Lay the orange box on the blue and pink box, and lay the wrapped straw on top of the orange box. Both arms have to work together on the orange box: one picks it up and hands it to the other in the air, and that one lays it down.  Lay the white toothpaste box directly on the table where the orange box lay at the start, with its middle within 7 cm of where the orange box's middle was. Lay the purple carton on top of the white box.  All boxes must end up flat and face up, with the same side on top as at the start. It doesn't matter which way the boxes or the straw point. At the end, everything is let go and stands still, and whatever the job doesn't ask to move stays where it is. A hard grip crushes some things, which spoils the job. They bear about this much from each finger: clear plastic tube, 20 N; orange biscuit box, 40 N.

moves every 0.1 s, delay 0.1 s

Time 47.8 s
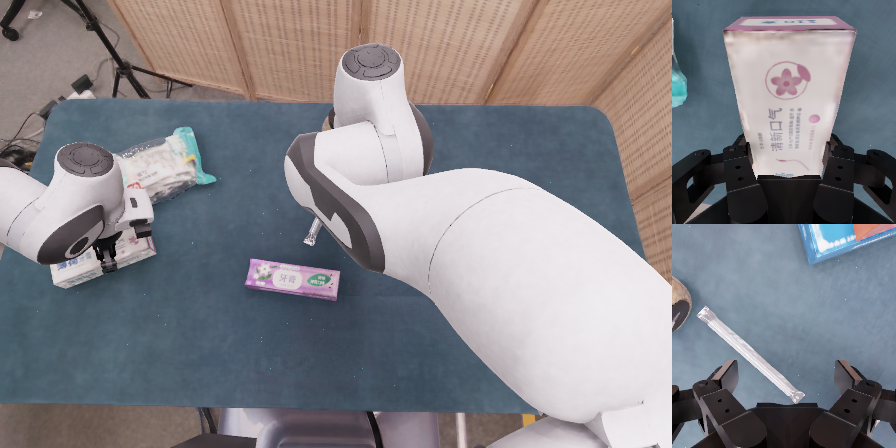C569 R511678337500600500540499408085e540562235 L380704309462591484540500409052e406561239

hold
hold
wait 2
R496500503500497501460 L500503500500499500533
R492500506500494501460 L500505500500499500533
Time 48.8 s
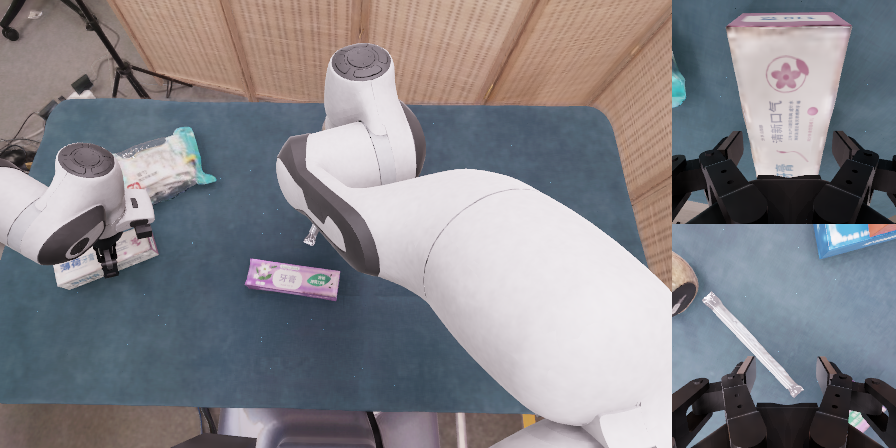C569 R507677338500600500549500413050e540563235 L380704309462591484540500409081e406561239

R476528524499473500500 L500485500
R479534524498473500500 L500476499
R483539523499473500500 L501466498
R486541522499472501500 L500461496
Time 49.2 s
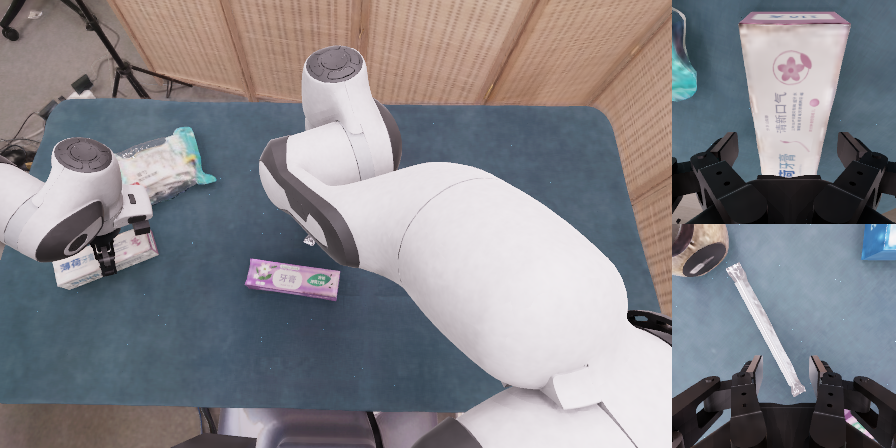C569 R500683341501600500570500429042e537567240 L380700310462591484541501409085e408559237

R489545520500472501500 L501458493499502497500
R491545519500474501500 L501460491499503497500
R493537517500480501500 L501472491499503497500
R494531515500484501500 L502478489499504496500
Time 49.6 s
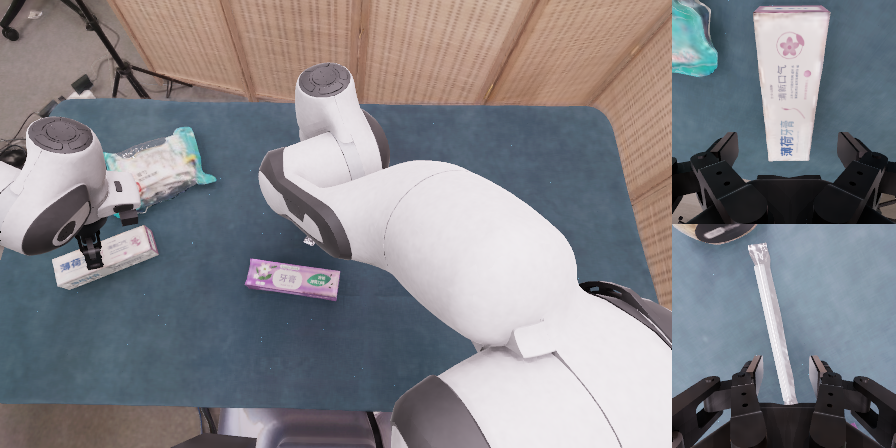C569 R498693342501600499586499449042e536573246 L380687310462591484540501409085e414553230

R495525515501487502500 L503483489499505495500
R495521514501489502500 L504486489500505494500
R496520513501490502500 L503487490500505495500
R497517512501492501500 L502491493501504495500
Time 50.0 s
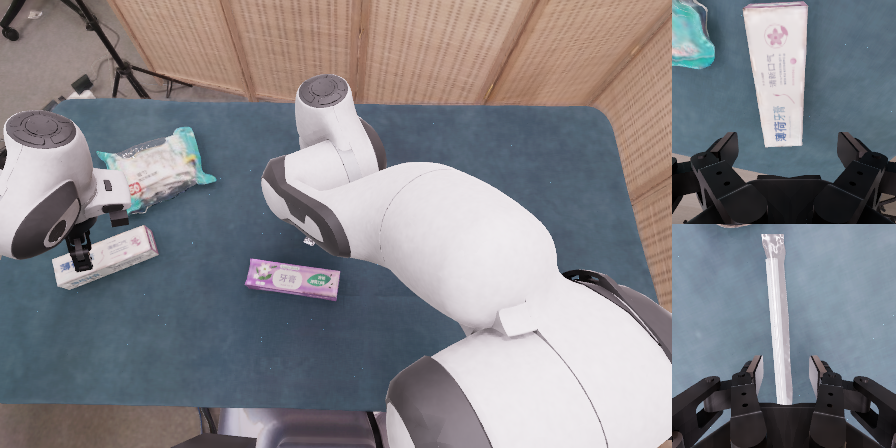C569 R497699343501600499591499459042e536577248 L381681307464592485537499407085e418550225

R497513512501495501500 L503494494501504495500
R496511512501496501500 L503497495502505494500
R496509512500497501500 L504499495502506494500
R496509512 L504500495503506494500
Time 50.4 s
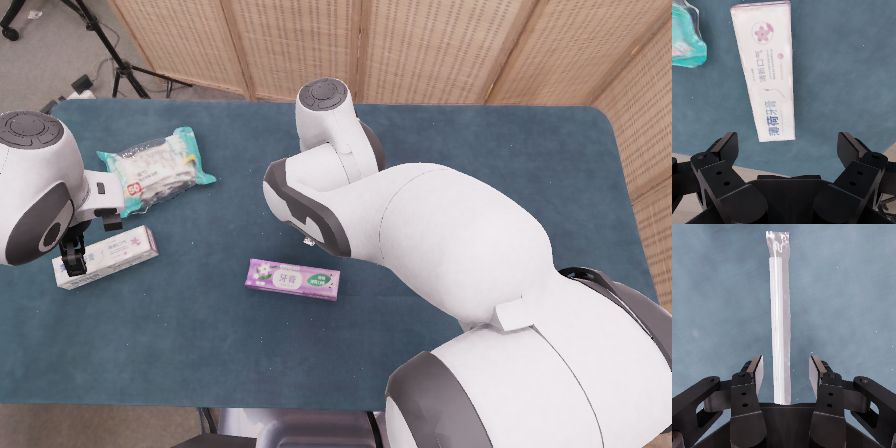C569 R497700343501600499593499462042e536578249 L382678304465592485535498406085e421548221

R497509511 L504500495503506494500
R498509509 L503500497503505494500
R499507506 L502501500503504495500
R499503503 L501502503503503496500
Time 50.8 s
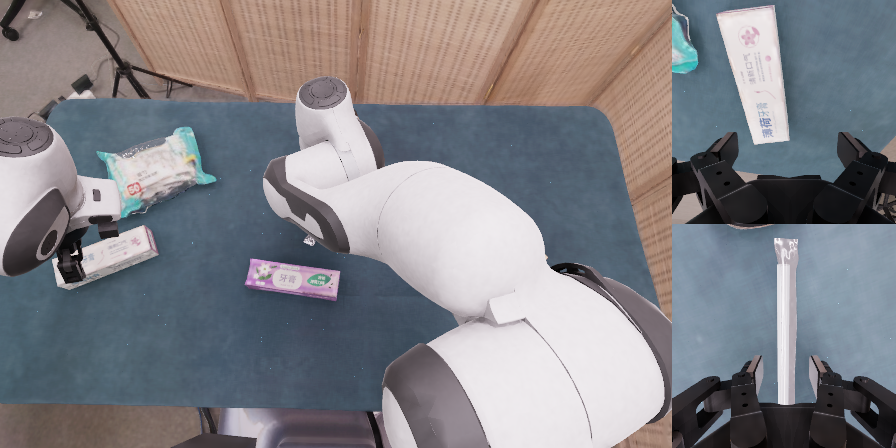C569 R497702346501600500593499464042e536580251 L383677302468593485532496405085e424547218

L501503505503503497500
R499497499 L501504506503502497500
R499497497 L501504506503502497500
R500498496 L500503504503502497500
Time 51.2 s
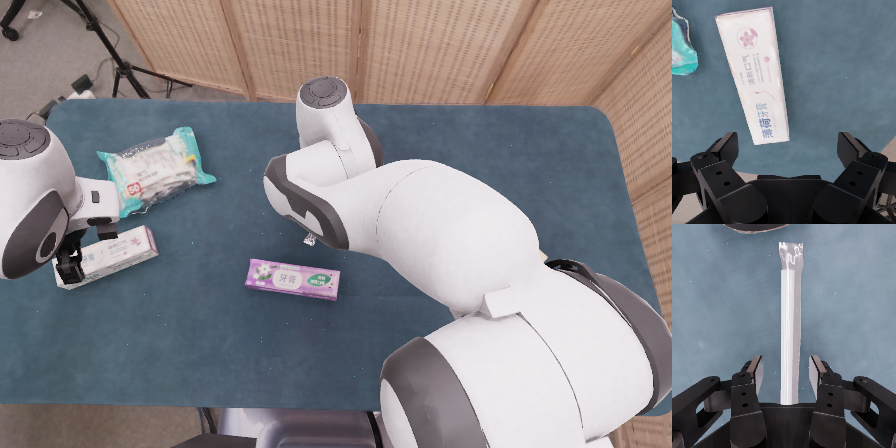C569 R496703347500600500593500464042e536582252 L383677302468594487530497405085e424547218

R501498496 L499503503
R501498497 L500502502
R501498497
R501498498
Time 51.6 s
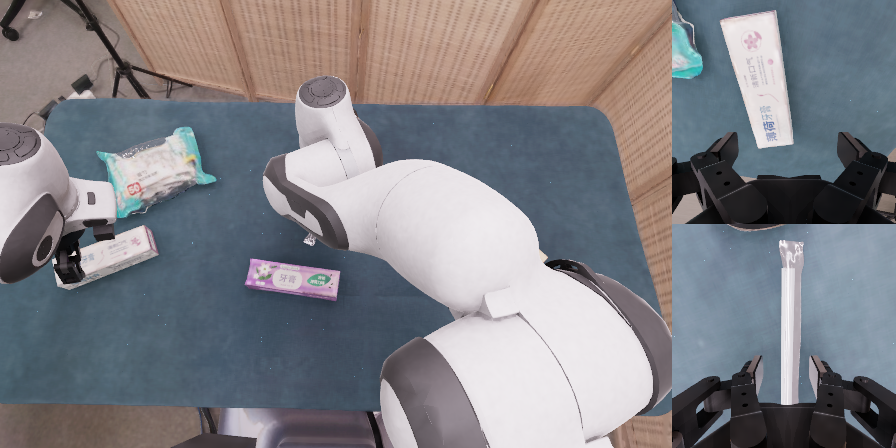C569 R496703347500600499593499465042e536582252 L383678303470595489529498404085e424547218

R501498498
R501498498
R501498498
R501498498
R501498498
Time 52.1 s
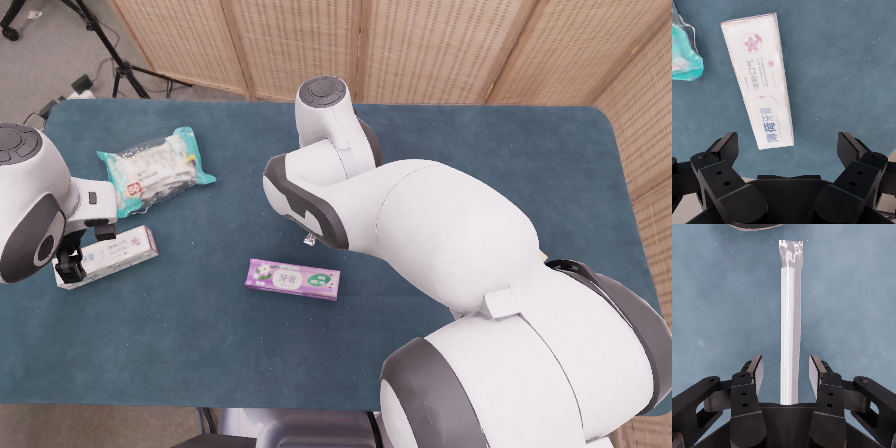C569 R496703347500600499593499465042e536581252 L383678303470595489528498404085e424547218

R501499498
R501500498
R501500498
R501501498
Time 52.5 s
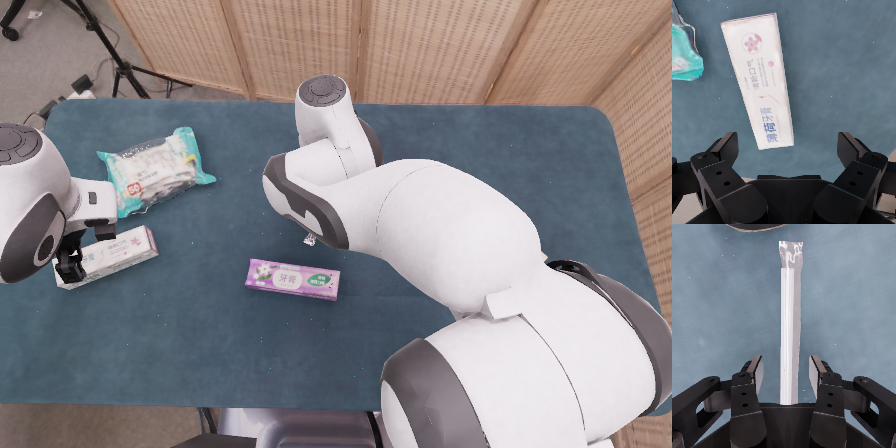C569 R496703346500600499593499465042e536581252 L383678303470595489528498404085e424547218

hold
hold
hold
hold
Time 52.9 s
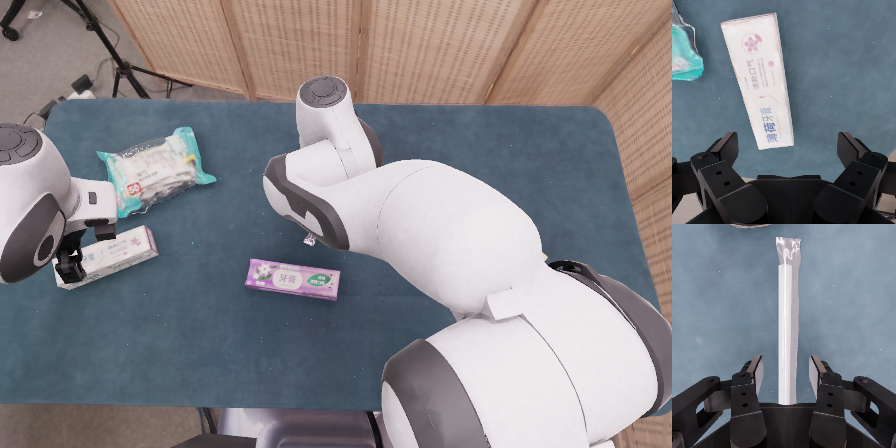C569 R497703346500600499593499464042e536581251 L383678303470595489528498404085e424547218

hold
R501502501501500501500
R503505500
R504507500502501501500
R503509501
R502510501
R500508502
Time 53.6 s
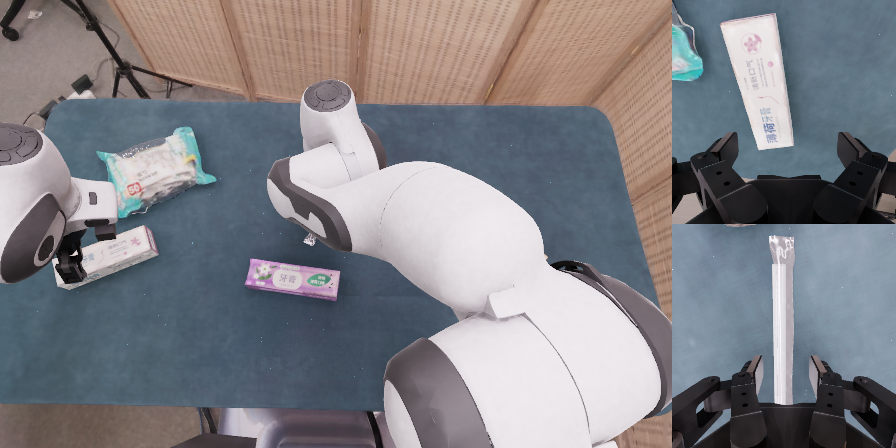C569 R498704345500600499593500463042e537581251 L383678303470595489528498404085e424547218

R498509503
R498511503
R498511504
R498511505
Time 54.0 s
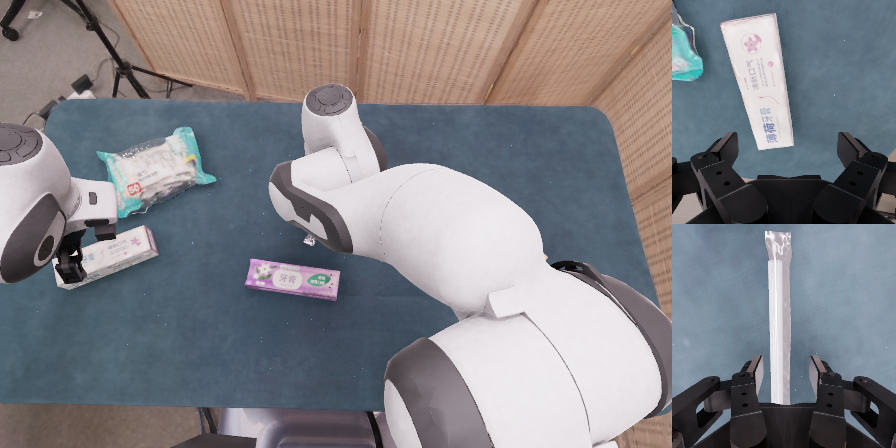C569 R498706345500600499593500463042e537581251 L383678303470595489529498404085e424547218

R497510506
R497510506502500500483
R497510506502500501483
R497511506501500500485
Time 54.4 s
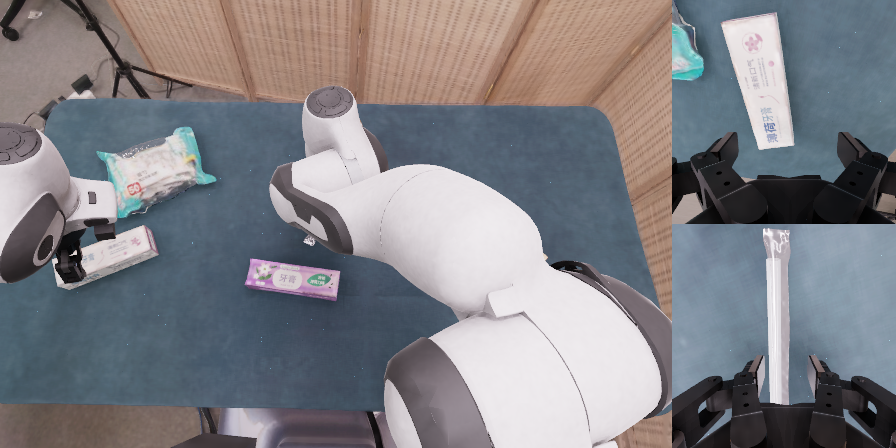C569 R498706344500600499593500463035e537581251 L383678303470595489529498404085e424547218

R497511506501500500494
R497512507
R497513507
R497514507
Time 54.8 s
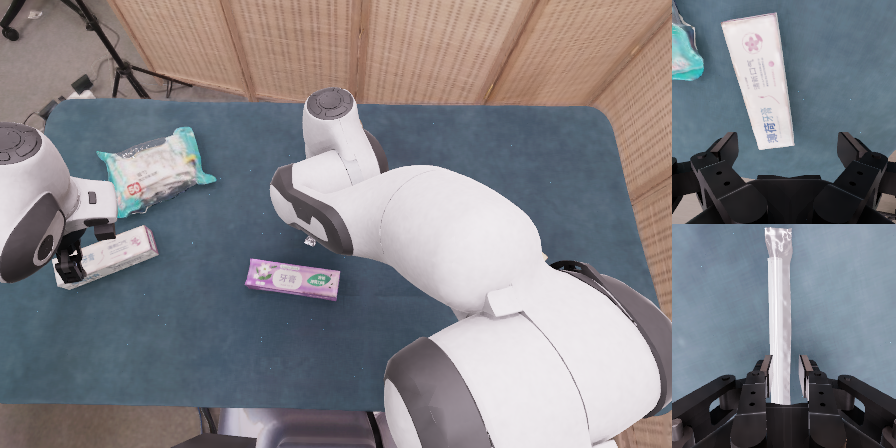C569 R498707344500600499593500463024e537581252 L383678303470595489529498404085e424547218

R496515507
R496517507
R500500500500500500500
R500500500
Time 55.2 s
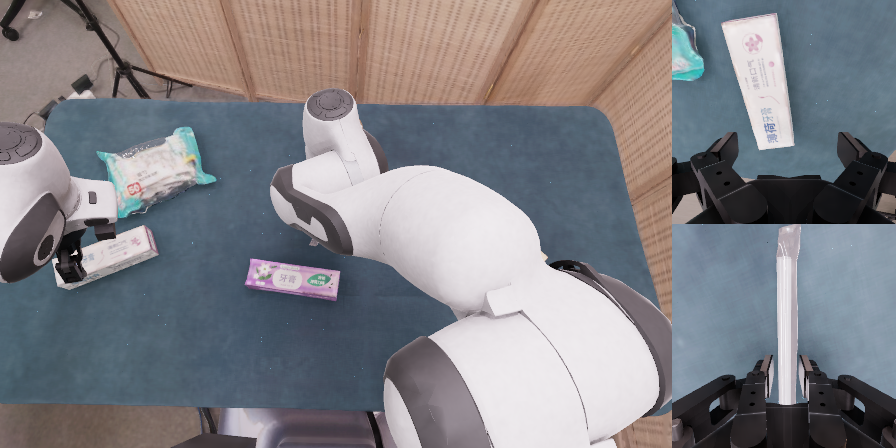C569 R498707344500600499593500463024e537581252 L383678303470595489529498404085e424547218

hold
hold
hold
hold
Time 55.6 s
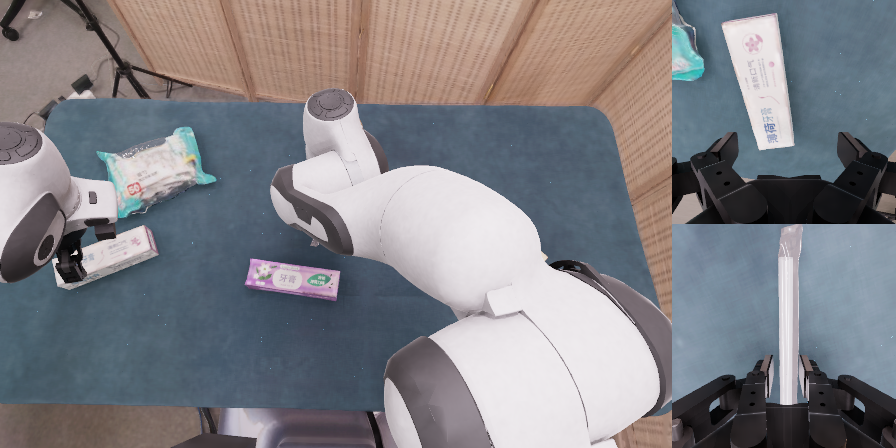C569 R499707344500600499593500463024e537581252 L383678303470595489529498404085e424547218

hold
R500502500
R500503500
R500504500
R500505500
R500505501
R500506502
R500507502
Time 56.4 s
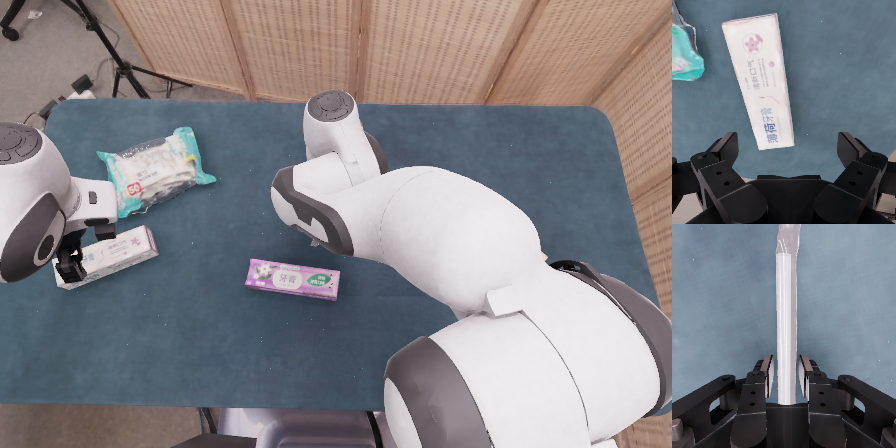C569 R499708343500600499593500463024e537581252 L383678303470595489529498404085e424547218

R499508503
R499508503
R498509504
R498510505
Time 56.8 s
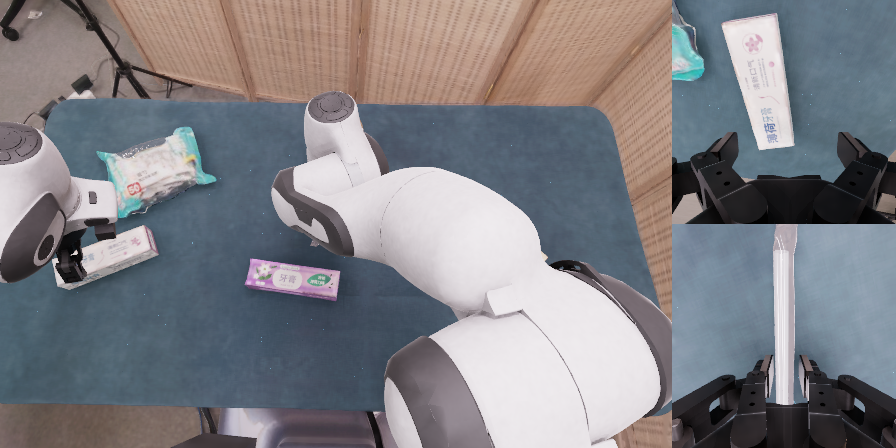C569 R499708343500600498593499463024e537581252 L383678303470595489529498404085e424547218

R498511505
R498511506
R498512506
R498513506
R498513506
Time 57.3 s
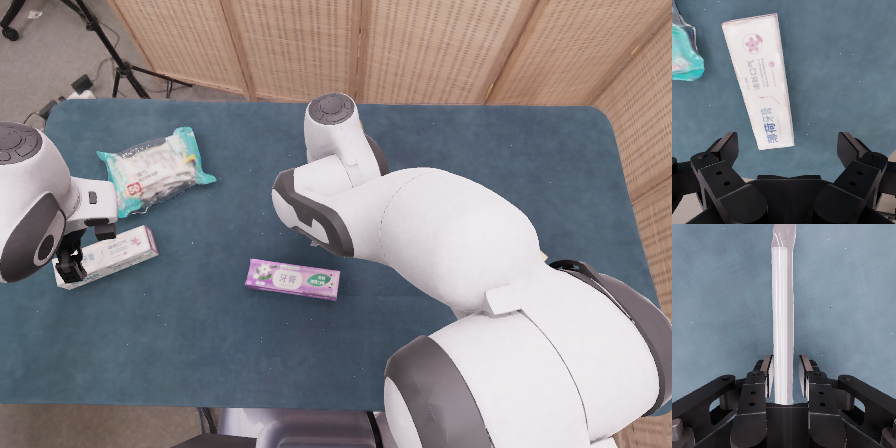C569 R499709342500600498593499463024e537581252 L383678303470595489529498404085e424547218

R500500500500500500500
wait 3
R500500500500500500492
R500500500500500500492
R500500500500500500494
hold
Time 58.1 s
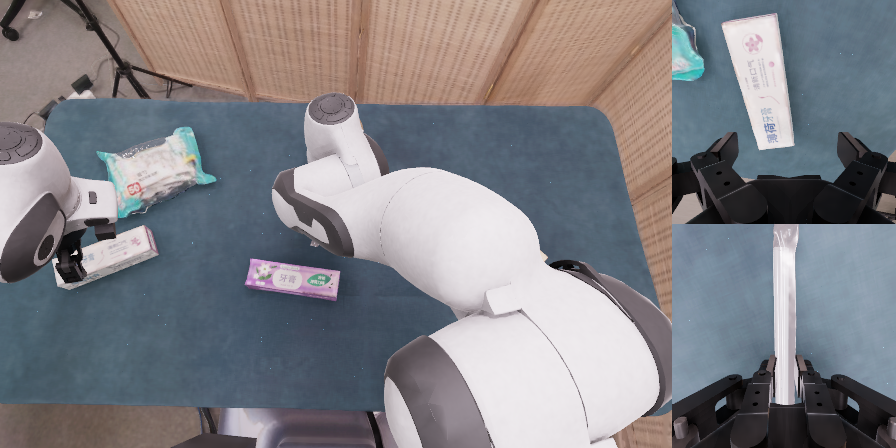C569 R499709342500600498593499463016e537581252 L383678303470595489529498404085e424547218

hold
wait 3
R500495500 L505500499499500500495
R500489500 L510500499500501499495
R500477500 L522500498500502498500
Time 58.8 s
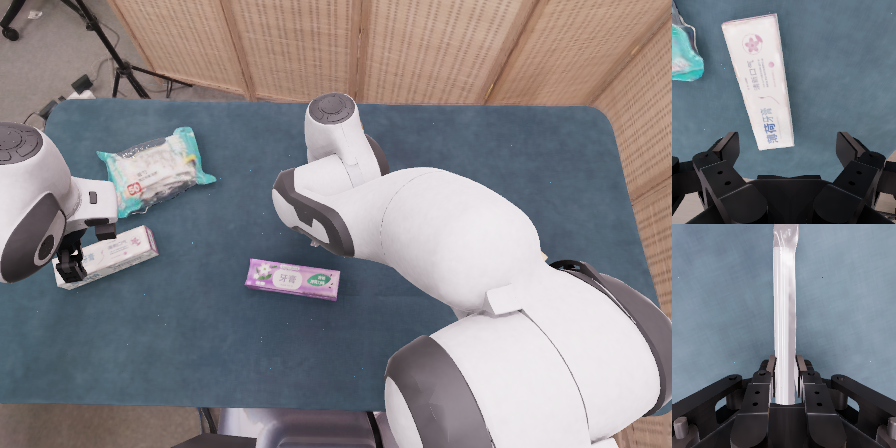C569 R499708343500600498593499463016e537581252 L383678303470595489528498404082e424547218

R500466499 L533500497500503497500
R500457498 L543499495500504497500
R501451498 L548498493500505497500
R502450497 L549496491501506497500
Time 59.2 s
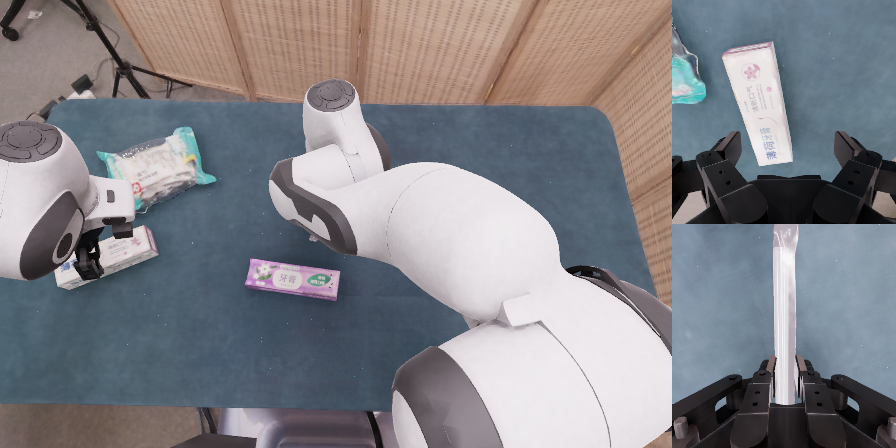C569 R499700343500600498593500463016e538577249 L392679304473596490526497404080e426547218

R503451496 L548496490501506497500
R507453494499498500500 L546495490501506497500
R510455493499496500500 L545496490501507497500
R517459490499492501500 L545497491501507496500
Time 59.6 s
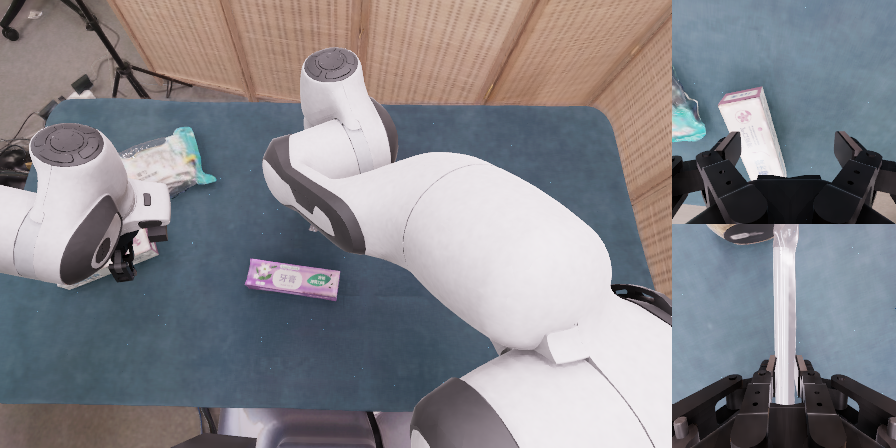C569 R500685343501600499593499464016e540570244 L408679304476597491522497402080e431546215

R522461489499490501500 L545497491501507496500
R530468486499487501500 L544498491501507496500
R535473484499485501500 L544498491501507496500
R538481482499483501500 L544498492502507497500
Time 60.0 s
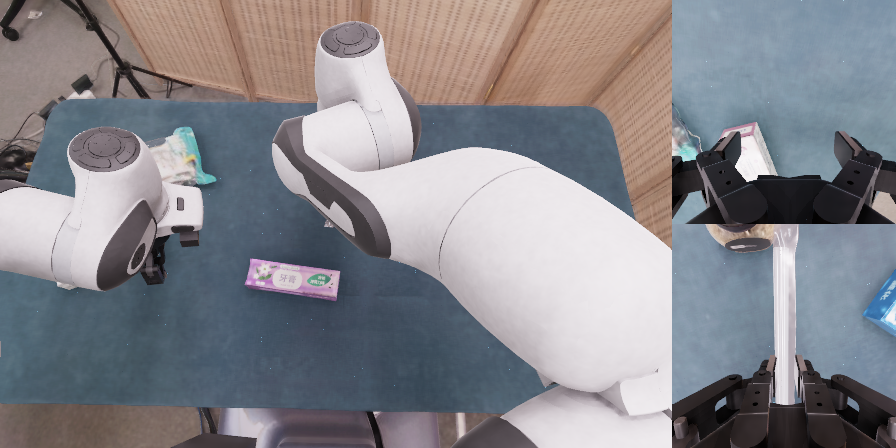C569 R507674342501600499596499473016e544564238 L422678303480598493517496401080e435546213

R540486480499482501500 L544498492502507497500
R541492480499481502500 L543498493502507496500
R541495481499481502500 L543499493502507496500
R540497482500480502500 L543499493502507496500
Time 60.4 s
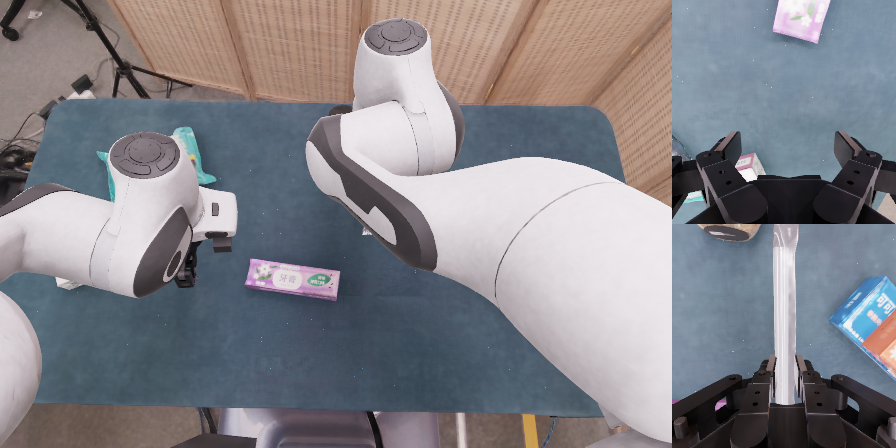C569 R520670337502600498600498490016e549559232 L437678302483598494511496401080e438546211

R539498484501480502500 L543500494502507496500
R539498485502480503500 L543500494502507496500
R538498485502481503500 L543499496502506496500
R539497486502481503500 L544500497503506496500
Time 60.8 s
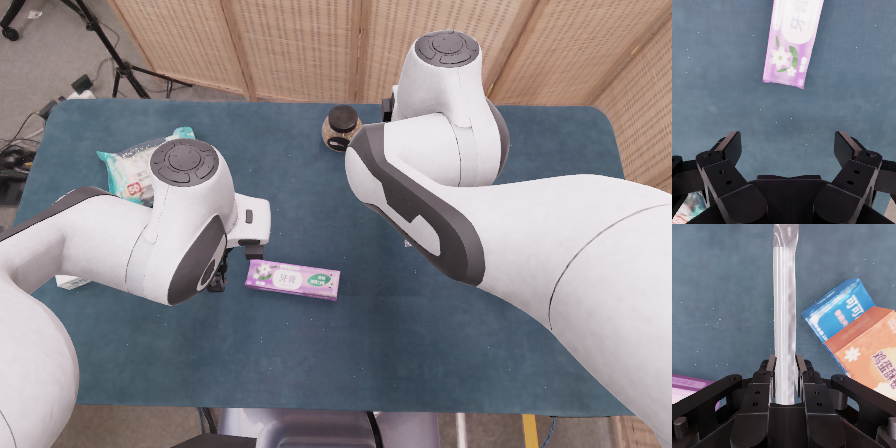C569 R534670332502600497599498510016e553555227 L451678300486599495505496400080e440546210

R539497486502480502500 L545501499503506495500
R539497487502480502500 L546505500503505495500
R539497487502480502500 L547509501503505494500
R540497487502481502500 L545518502502505493500
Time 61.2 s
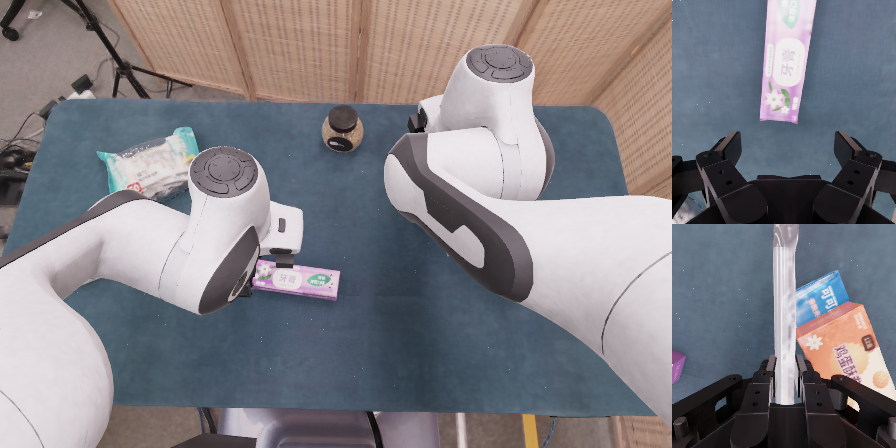C569 R547670327502600497596499529016e556553223 L463678298489599497498497400080e442546210

R540497488503481502500 L544526502502506492500
R541499489503481502500 L536536503502506492500
R541501489503481502500 L529543503501506492500
R540506489502481502500 L521544503501505492500
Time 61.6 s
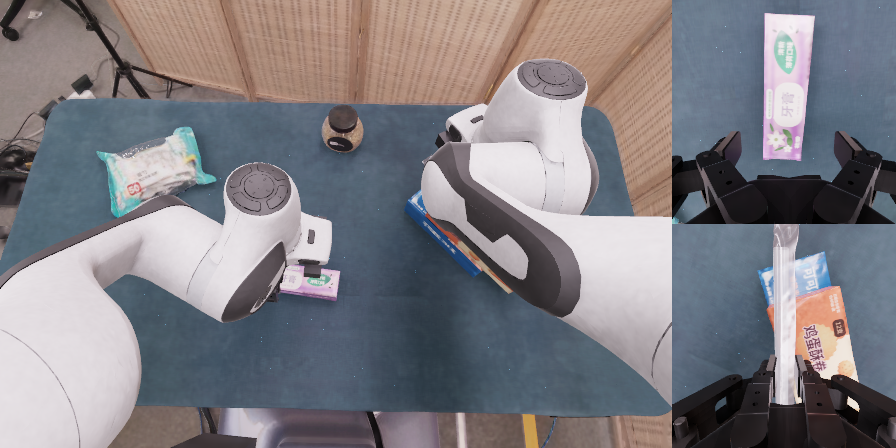C569 R560670322502600497588500547016e559551219 L475684298493600499491499400080e440547216

R536509491502483502500 L515541503500504493500
R525508495502487502500 L509530504500503494500
R518510498503490502500 L506518505501501495500
R513511501503492502500 L506508506502501496500
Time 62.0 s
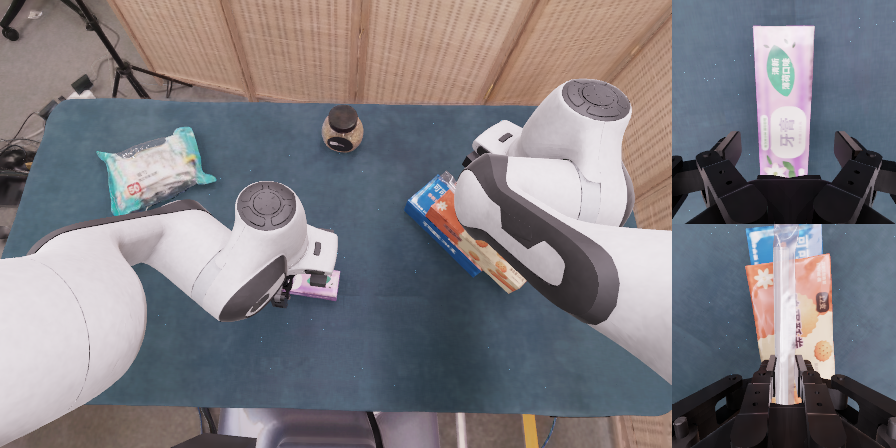C569 R571673318501600497580501560016e561550217 L478695297497600498487498401080e435550228

R511512502503493502500 L505502507503500498500
R509511503502495501500 L504500506503500498500
R507512505502496501500 L504500506503500498500
R505512507502497501500 L502500504
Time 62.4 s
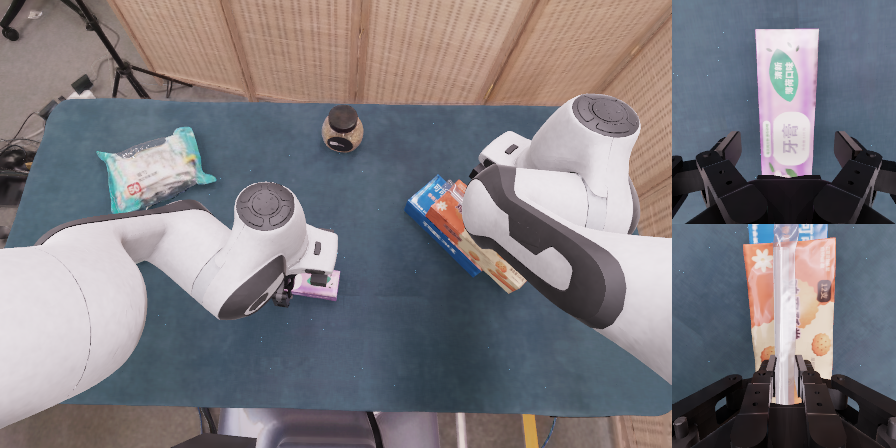C569 R574676316501600498576501565016e562550217 L479696298499600499487499401080e434551230

R504513508502498501500 L501501502
R504514509
R504514509 L499502499
R505514510 L499501498
